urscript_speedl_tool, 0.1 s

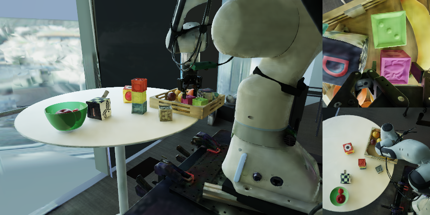R 144 265 991, 1 100 -2, -85 0 -53, 65. Camera 325, 0 31 95, 100 0 0

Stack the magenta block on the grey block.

speedl(in_tool([0.002, -0.002, 0.027, 0.00, 0.00, 0.00]), a=5)
rq_move(65)
